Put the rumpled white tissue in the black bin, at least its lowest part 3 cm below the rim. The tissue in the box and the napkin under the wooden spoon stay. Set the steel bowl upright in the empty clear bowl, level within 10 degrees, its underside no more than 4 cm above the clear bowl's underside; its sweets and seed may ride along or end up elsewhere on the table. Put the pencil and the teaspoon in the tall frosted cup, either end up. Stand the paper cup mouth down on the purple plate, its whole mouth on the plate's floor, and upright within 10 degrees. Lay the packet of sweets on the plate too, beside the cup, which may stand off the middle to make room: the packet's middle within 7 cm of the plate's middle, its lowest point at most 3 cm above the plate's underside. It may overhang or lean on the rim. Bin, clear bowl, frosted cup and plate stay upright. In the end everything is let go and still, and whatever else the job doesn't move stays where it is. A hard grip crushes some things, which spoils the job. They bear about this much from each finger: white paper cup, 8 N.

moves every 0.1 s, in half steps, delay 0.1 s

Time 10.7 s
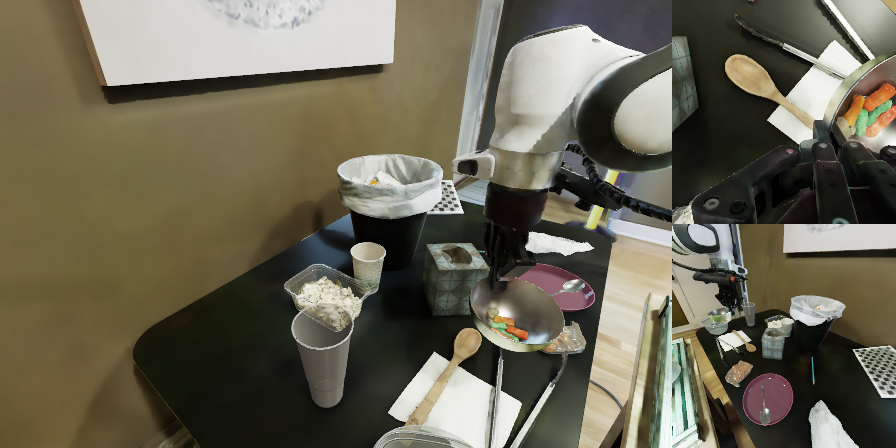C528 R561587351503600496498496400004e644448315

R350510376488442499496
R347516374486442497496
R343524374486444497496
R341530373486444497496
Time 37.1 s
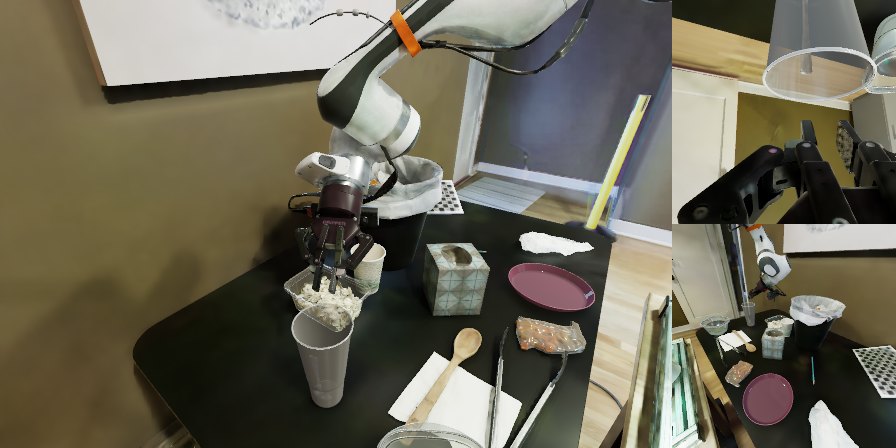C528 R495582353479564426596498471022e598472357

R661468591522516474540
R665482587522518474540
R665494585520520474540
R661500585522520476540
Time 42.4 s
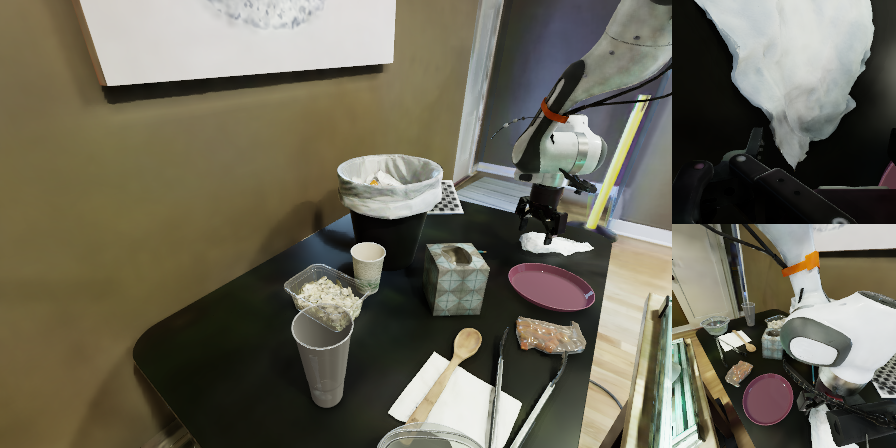C528 R644630456500600498524498403089e634476382

R502556520506502499500
R504554518
R505550516
R505546516
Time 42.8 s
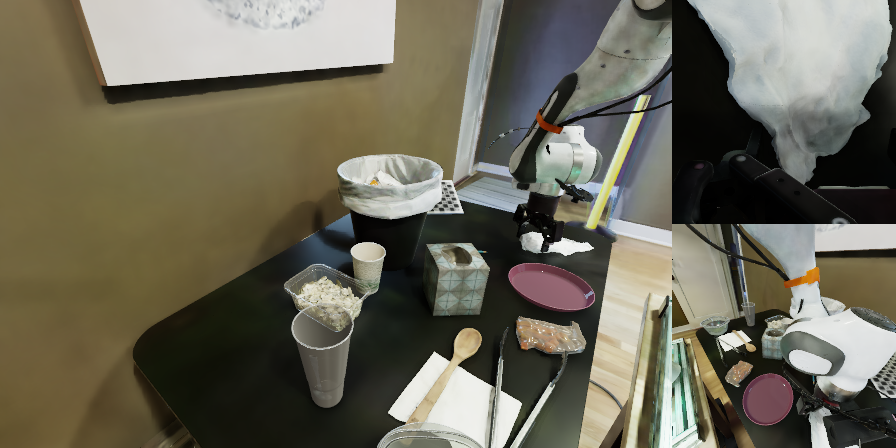C528 R644635456500600498524498403089e634480385

R505536516
R505530512
R505528510502500498460
R507524509502500498460
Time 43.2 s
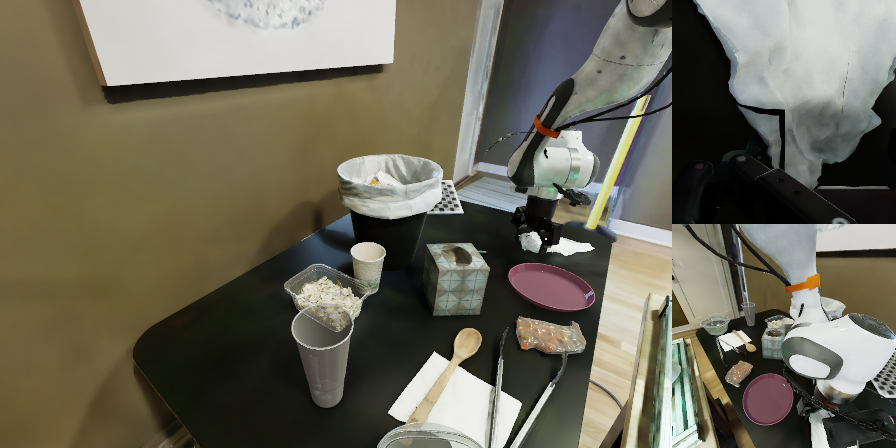C528 R644637457499600499524499403087e634482386

R507524509502500498460
R507522507502500498460
R505520507502500498460
R504518504502500498460
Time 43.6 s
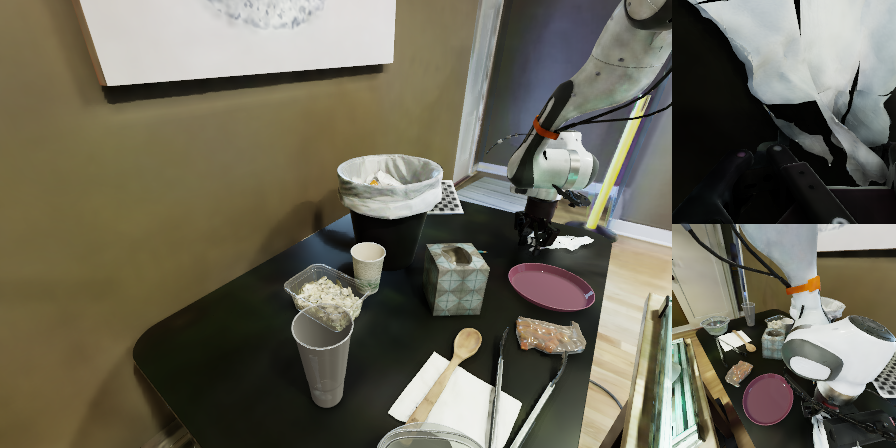C528 R644638457500600499524499403049e634483387

R504518504502500498460
R502512504502500500468
R502508502500500500469
R502508502500500500469
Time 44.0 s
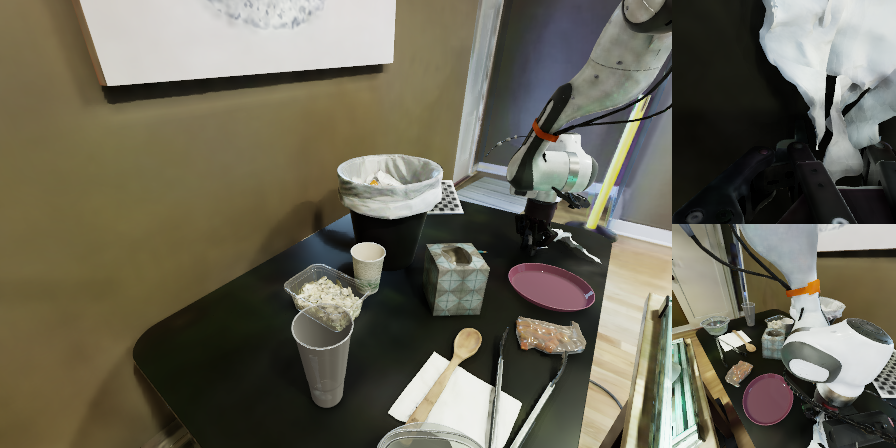C528 R644639458500600500524500403032e634483387

R502508502500500500469
R502508502
R502508502
R502508502
R502508502
R502484502
R502462502
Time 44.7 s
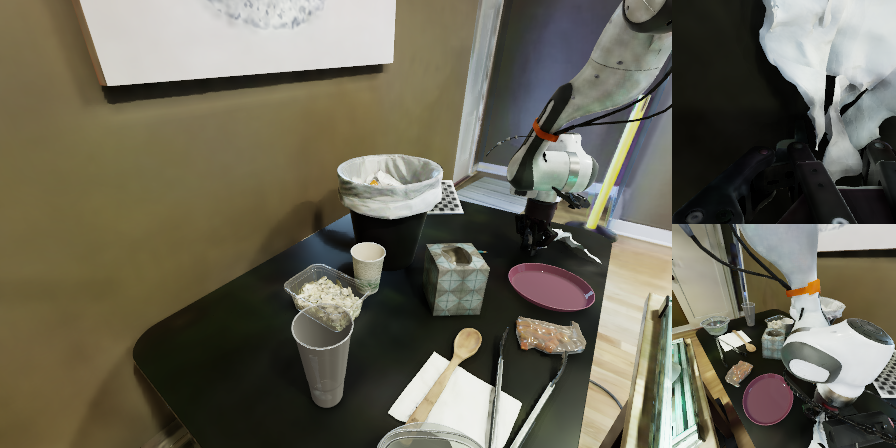C528 R644639458500600500523500403031e635483387

R502434500
R502408498
R501392494
R499384486
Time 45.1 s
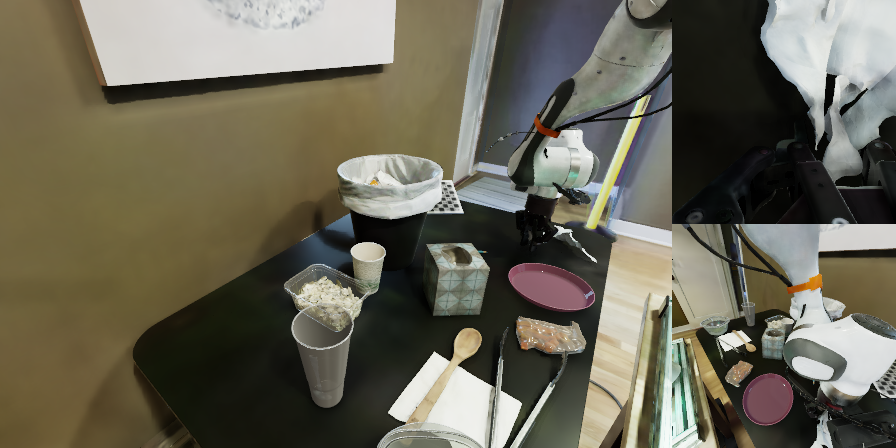C528 R645634461499600502524502403031e635481385

R496408476
R495434469
R493458465
R495472465494502495490
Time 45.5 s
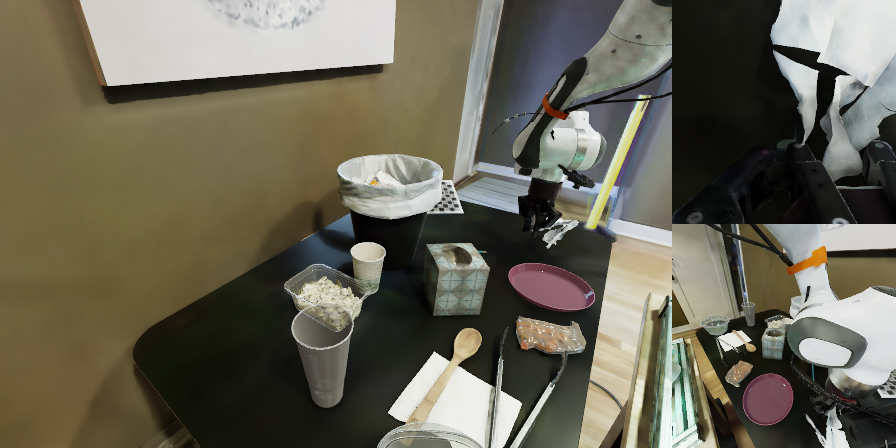C528 R645625462498600502524503403031e636476382

R497474468494502495490
R497474472496502496490
R496472478
R495476484
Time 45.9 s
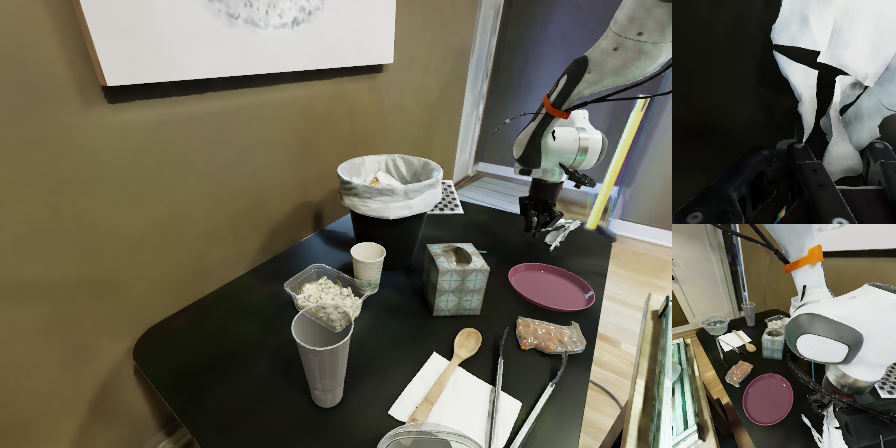C528 R645624460500600501524501403031e635474380

R499484490
R502494496
hold
R502506504
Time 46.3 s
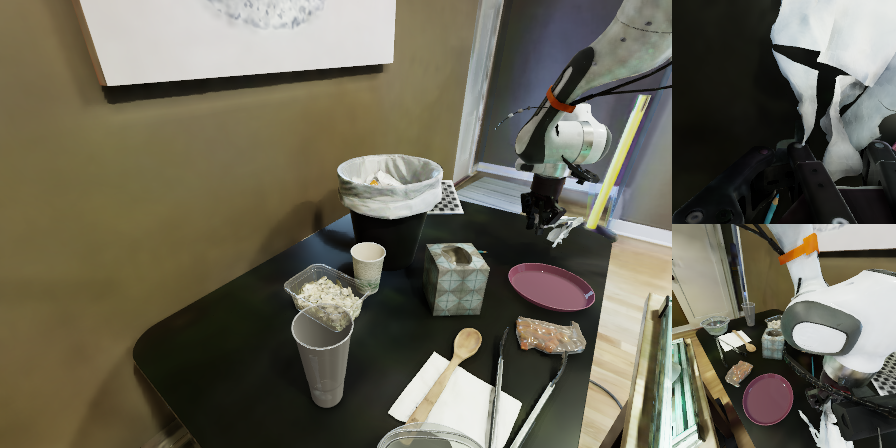C528 R644621458500600500524500403031e635472378

R500508504
R499508506
R499508506
R499508506
R499506506
R499506506
R499504508
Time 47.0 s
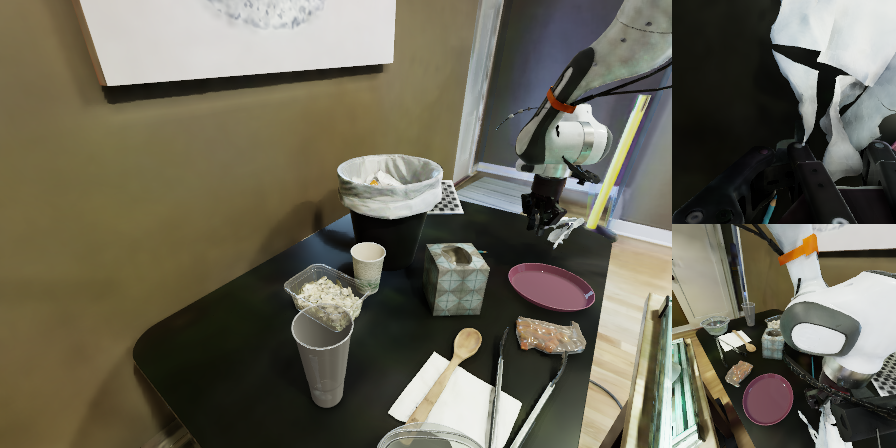C528 R644622457500600500524500403031e635472378

R499502510
R499502510
R499500508
R500500504
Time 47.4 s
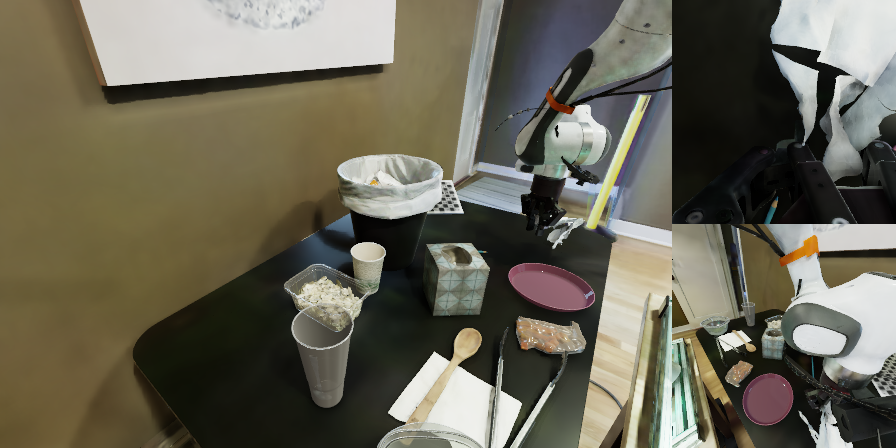C528 R644622458501600500524500403031e635472378

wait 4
R500476500
R500452500
R478406496500486500490
R457364488498474502490
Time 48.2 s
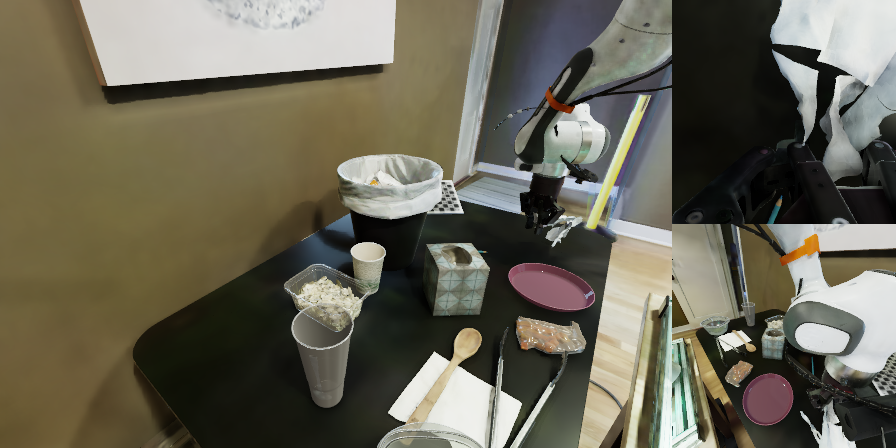C528 R644620459501600501525501403031e635471377

R424338479498464502490
R398330469498458502490
R379340459496452502490
R372356450496450502490
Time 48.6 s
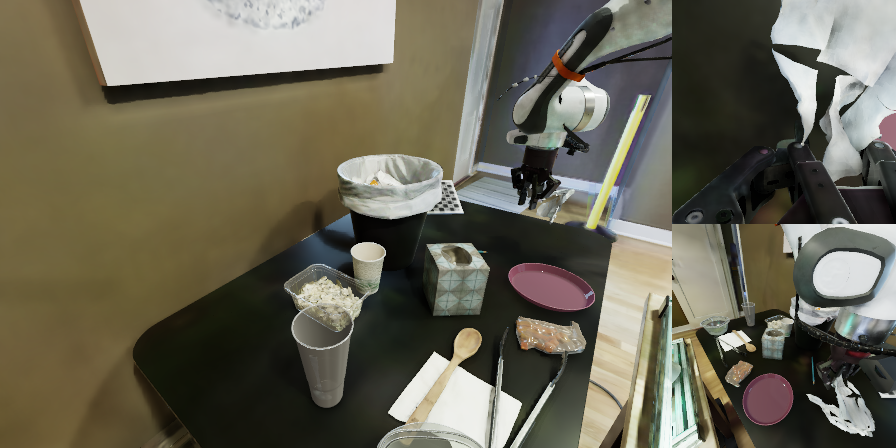C528 R634600461501600502541501409031e635463367

R372368448496450502490
R374376451496450502490
R374380455496450500490
R373382461496448500490
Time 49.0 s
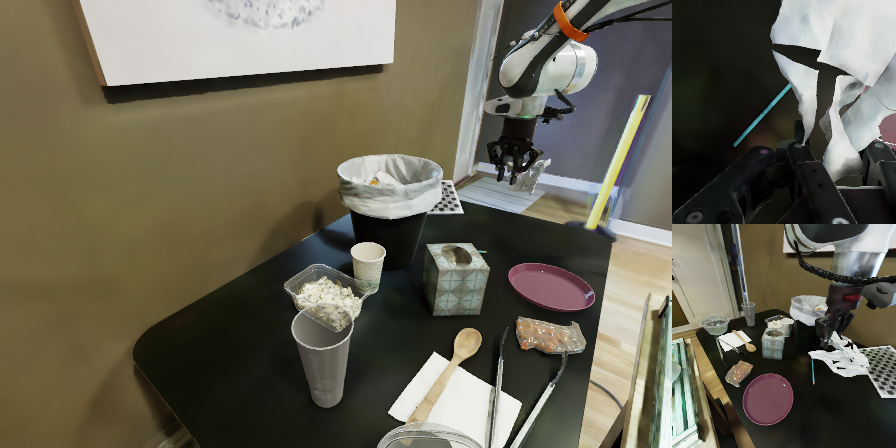C528 R613580457500600502562502421031e633456355

R369384464496448500490
R366388466496448500490
R362396468496446498490
R360402469496446498490
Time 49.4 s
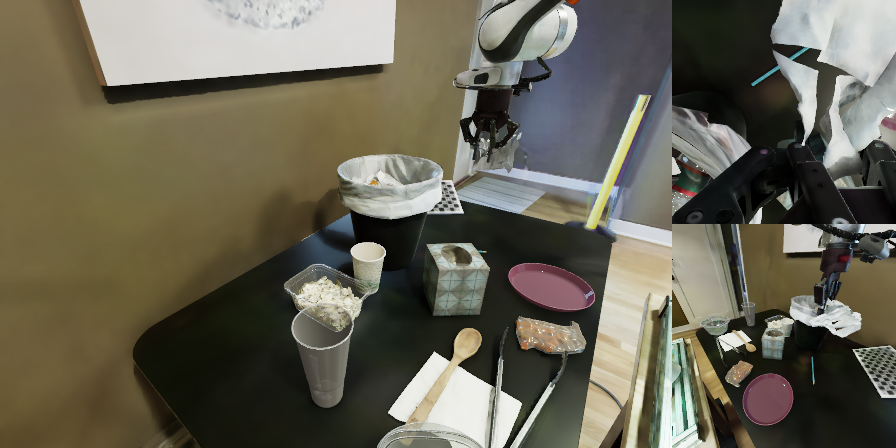C528 R589561453499600502582502442031e631453348

R354412471496446498490
R350422475494446497490
R343438480494444497490
R337454485494444497490
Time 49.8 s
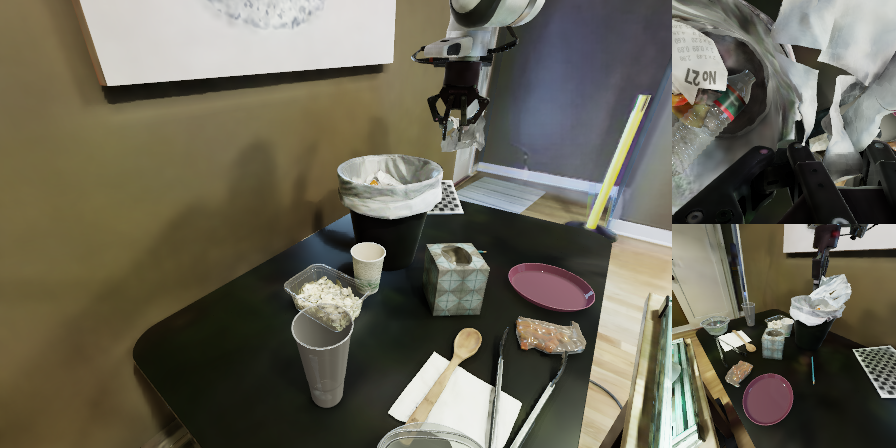C528 R568549449499600503593502462031e628454347

R334484491494442497490
R332510493494442495490
R380566499494454495490
R423610503494466495490
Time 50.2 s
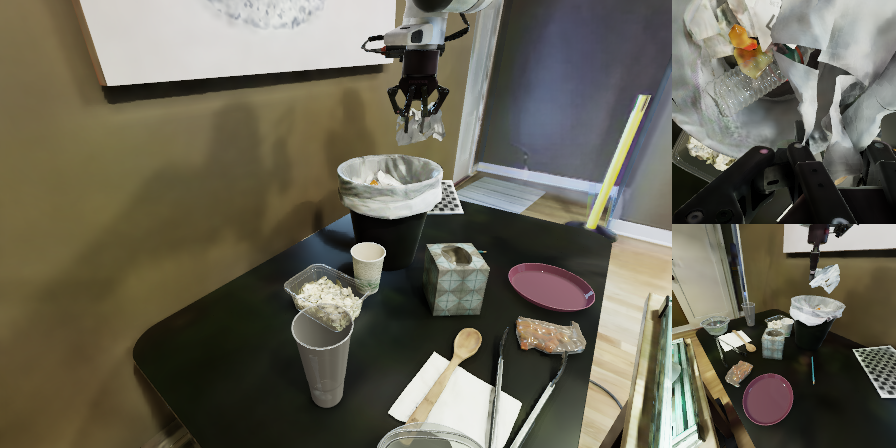C528 R541546446499600502600501492031e619459354

R467642507494480497490
R489654509496488500490
R498646504498492500490
R502636496500494500490
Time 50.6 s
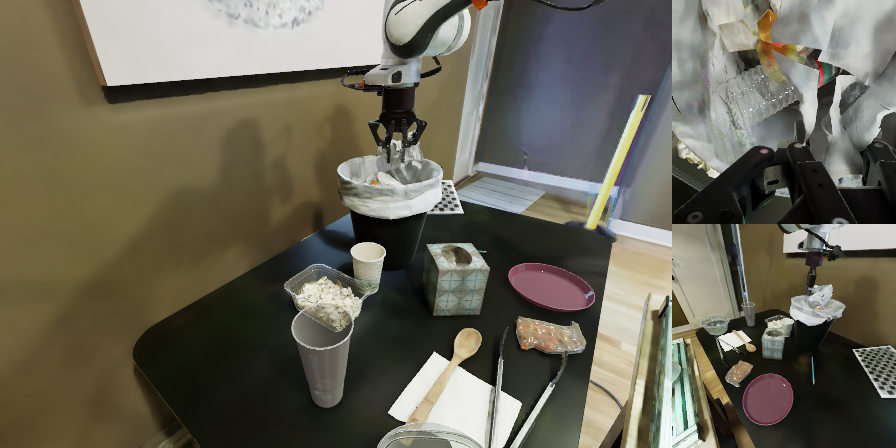C528 R537565448500600500600500498031e613465361

R505588492
R505544490
R507510493
R507494493
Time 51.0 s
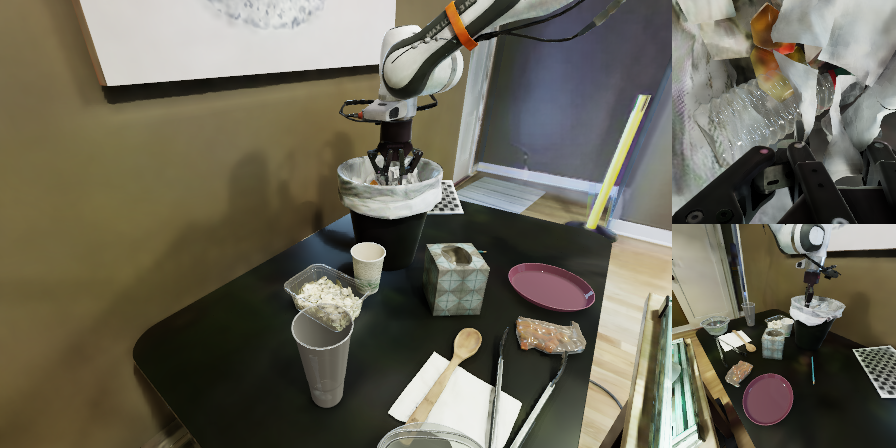C528 R536580448500600500600500499031e610469365

R507492491
R507494491
R509494491
R509496491
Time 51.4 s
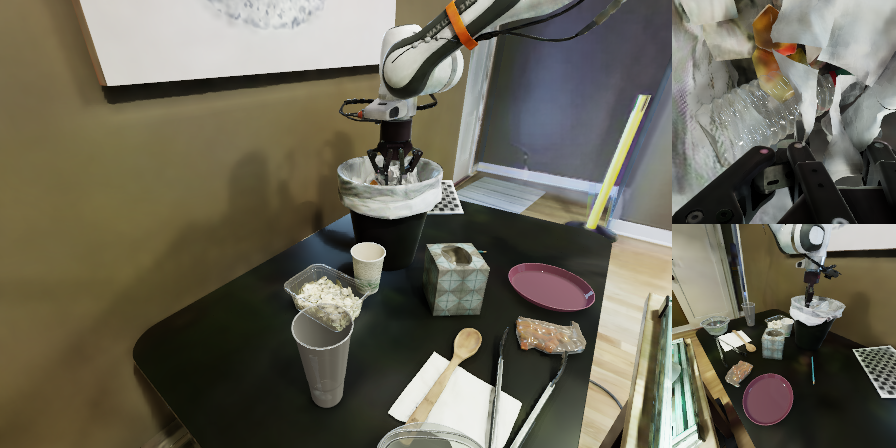C528 R536579448500600500600500500031e611469365

R507498491
R503500494
R498502496
R496502498
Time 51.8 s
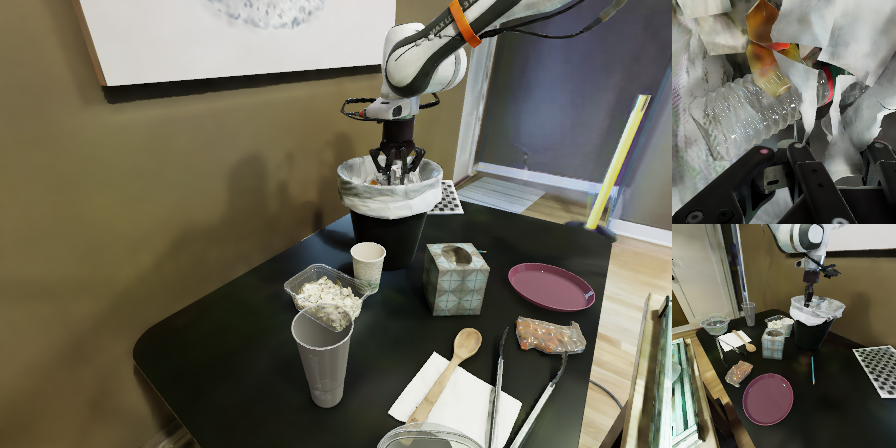C528 R538579447500600500600500501031e611468364

R496502500
R496502500
hold
hold
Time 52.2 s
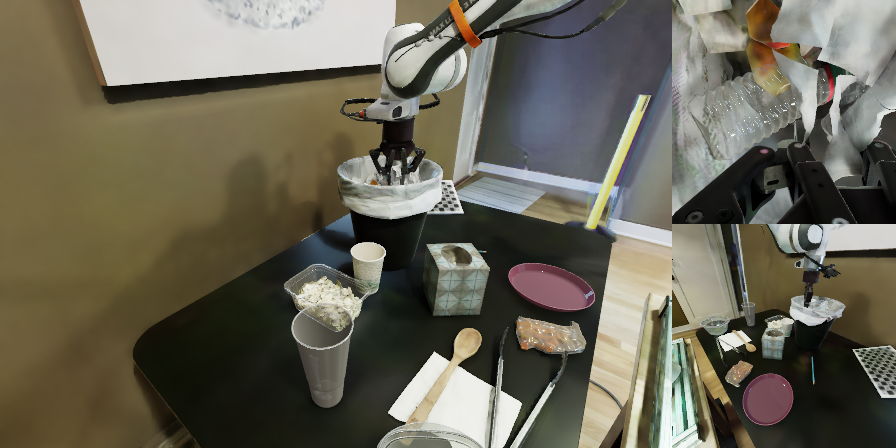C528 R538579447500600501600500501031e611468364

R498500500498500500540
R498500500498500500540
R498500500498500500540
R498500500498500500540
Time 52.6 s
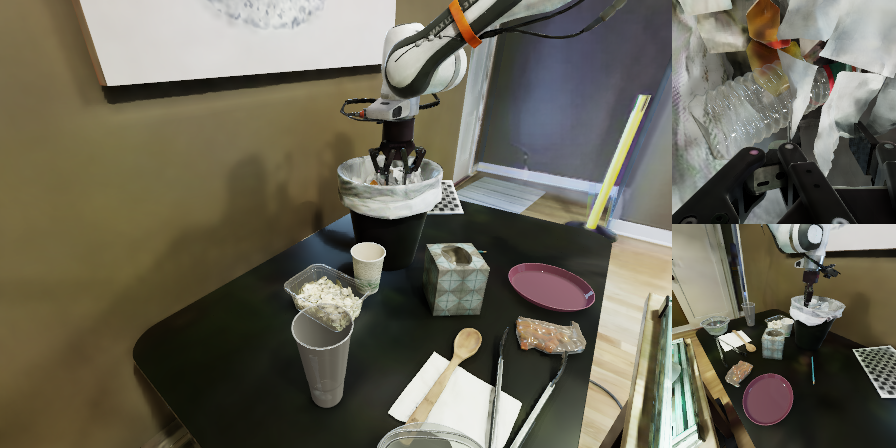C528 R538579447500600500600500501051e611468364

R498500502498500500538
R498500502500500500528
R498500502500500500518
R498500502500500500508
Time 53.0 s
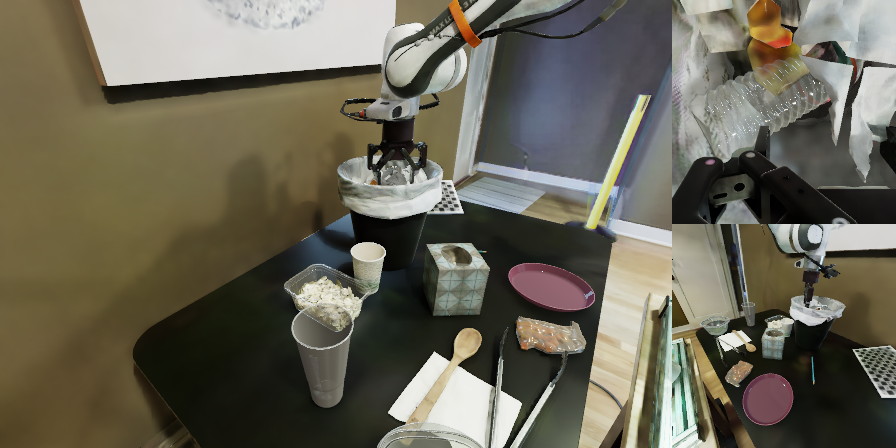C528 R537579447500600500600500501085e611468364

hold
hold
hold
hold
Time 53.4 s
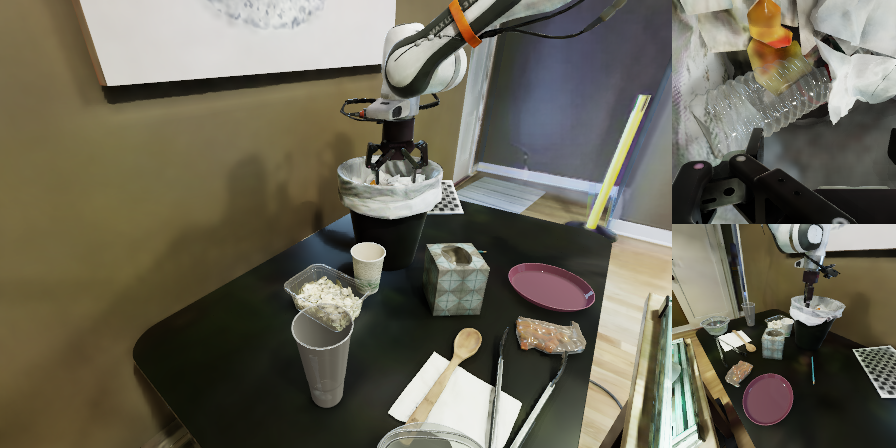C528 R537579447500600500600500501089e611468364

hold
hold
hold
R500478500
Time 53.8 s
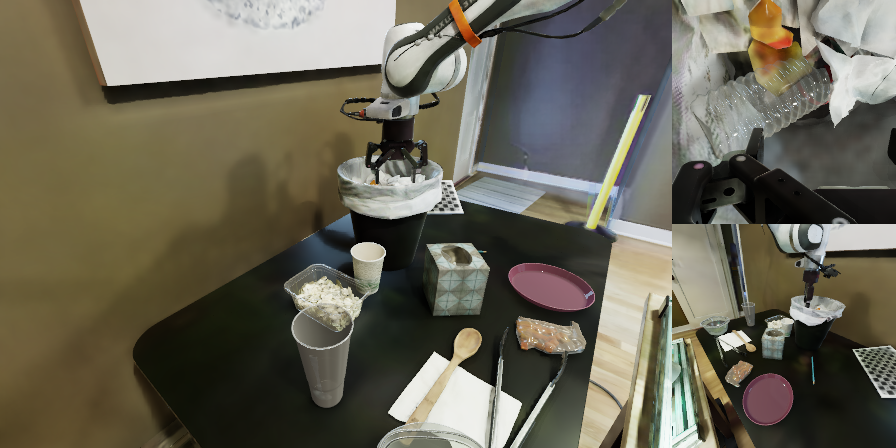C528 R537579447500600500600500501089e611467363

R500456500
R500418500
R502390496
R515364493499510506500
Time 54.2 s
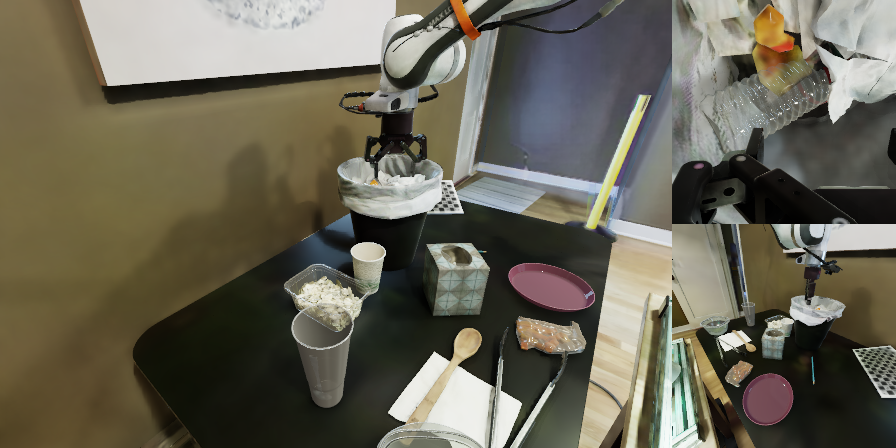C528 R537571448500600500600500501089e612466362

R527352492499522510500
R581396497498542520460
R632446504498560526460
R670508503493572530460
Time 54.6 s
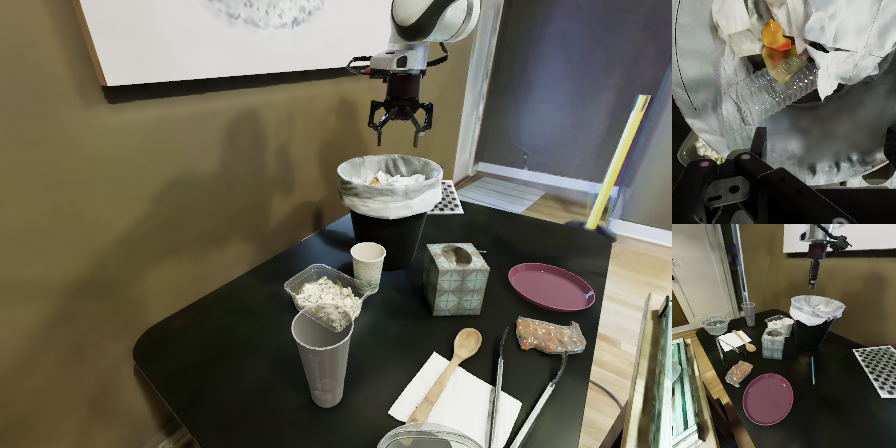C528 R539554449493600500599507490079e617461357

R687548501493576532460
R683574494491578531463
R674582487489576531473
R664590486485574529483
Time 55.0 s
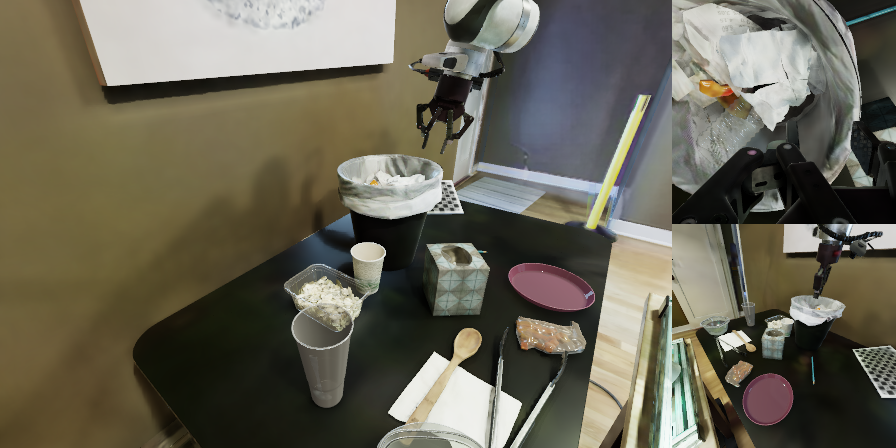C528 R564559454476597500586521454038e628456352

R656592488483572529494
R647600491481570528500
R643608495480568526500
R635620500478566526500
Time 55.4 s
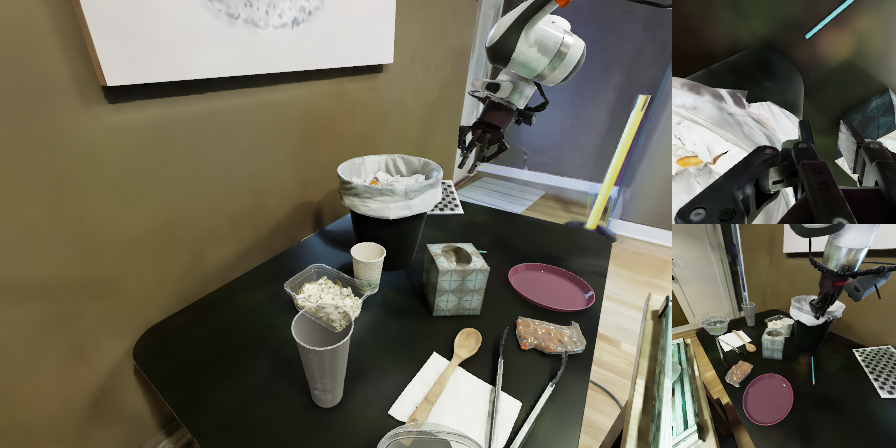C528 R587573455460592502559527424026e633455353

R626632507474566524500
R618644510470564523500
R609652514468562521500
R589652516466556521500
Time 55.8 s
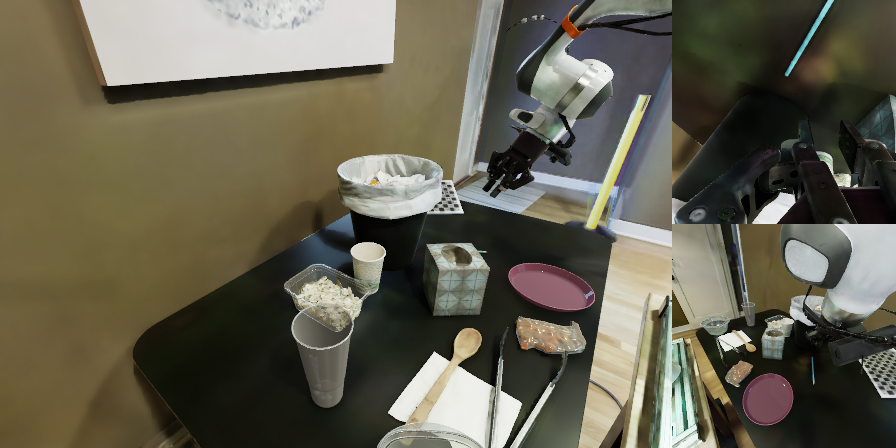C528 R606592456448585505525521405026e637460362

R570650520466552521500
R536628519470542519500
R511608517474536516500
R497568514483524511500
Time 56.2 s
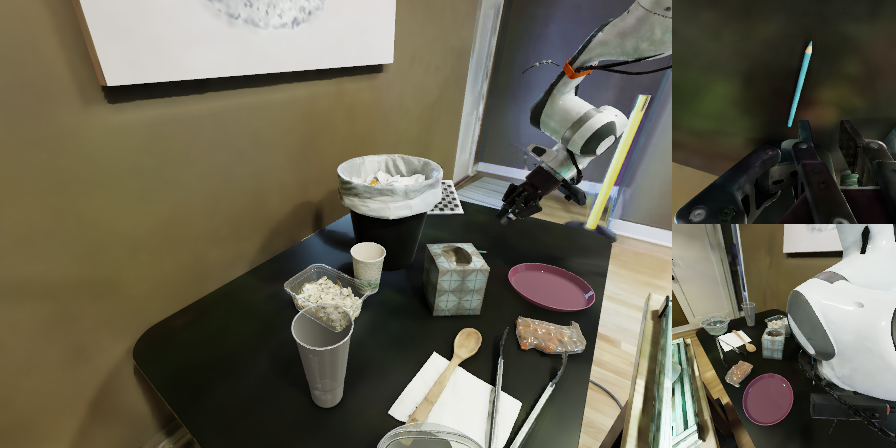C528 R616613457441581506499507400026e640470376

R489532509490514505500
R491508507494508503500
R498494504496506502500
R500494500496506502500
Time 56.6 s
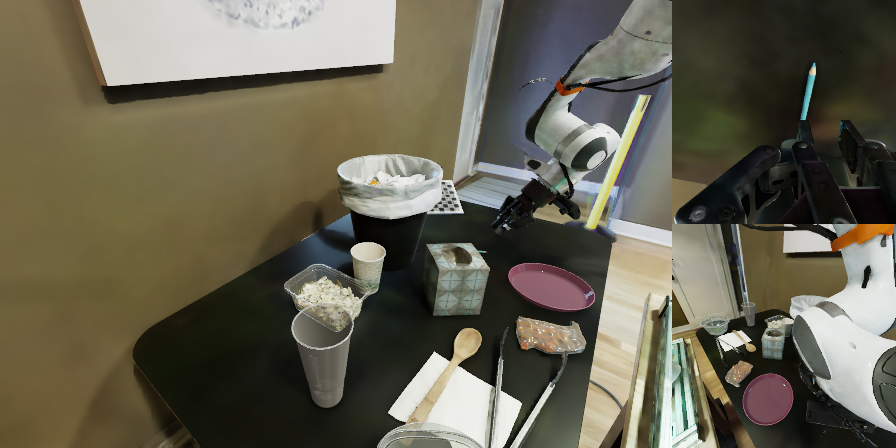C528 R615620459439579506493502400026e641476382

R503496494496506502500
R503498492496504502500
R503498492
R503498492
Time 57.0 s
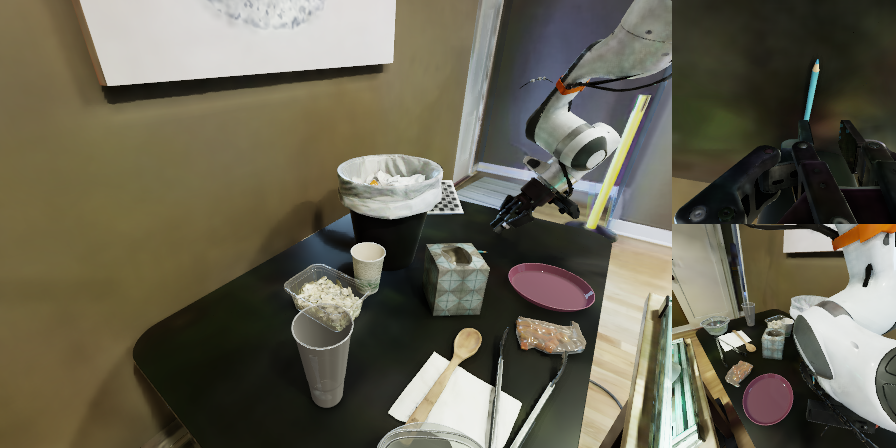C528 R615619460439579507490501400026e641476382

R501498492
R501500490
R501500490
R501498492
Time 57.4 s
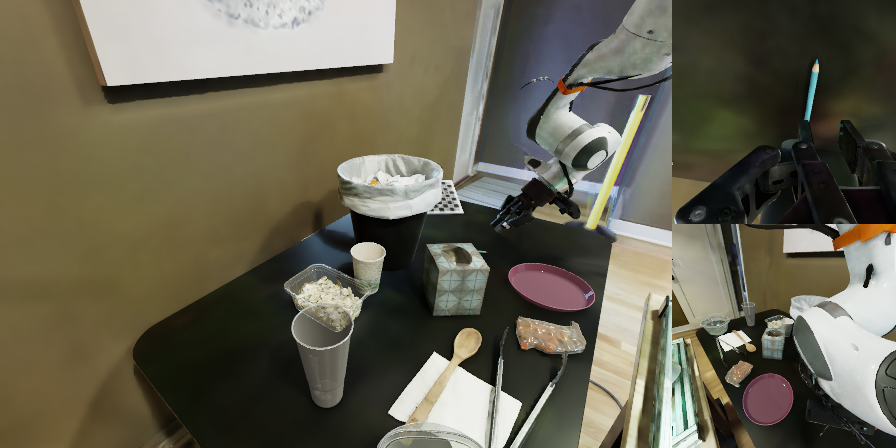C528 R615619459439579507490500401026e642476382

R503498494
R502496496
R500496498
hold
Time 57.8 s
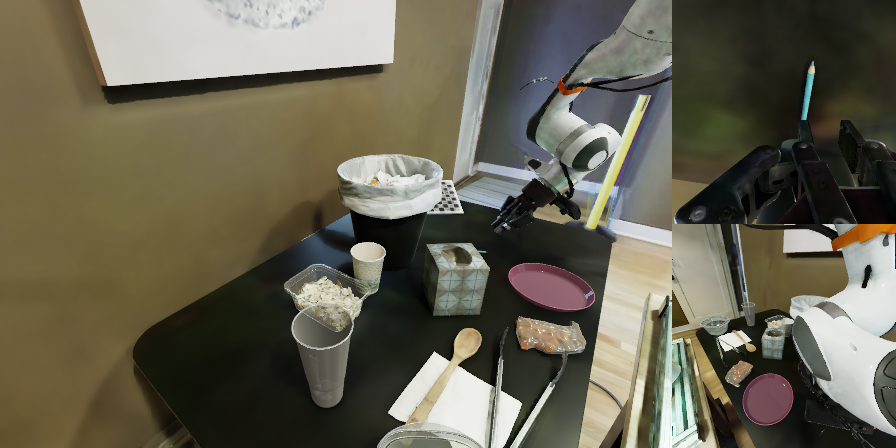C528 R615619459439579506490500400026e642476382

hold
hold
hold
hold
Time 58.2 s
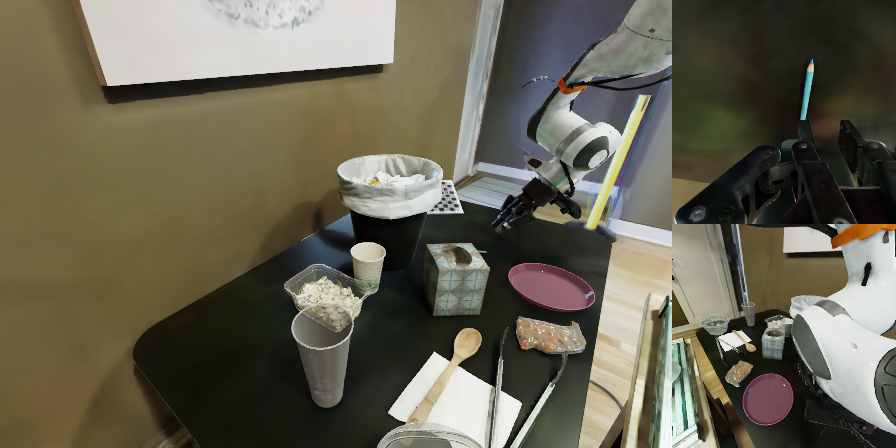C528 R615619458439579506490500400026e642476382

hold
R494532503
R488562505500496500500
R479582506
R475594514
R474588524
R475578530
